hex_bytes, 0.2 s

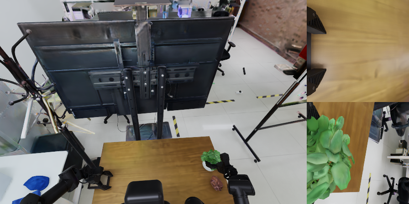R 455 1148 499, -24 65 72, 95 0 32, 101. L -334 1227 350, 59 81 2, 3 0 -100, 72. Camera 1243, 0 71 70, 100 0 0

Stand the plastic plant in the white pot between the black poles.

8027F880380080080063A800800800800800800559
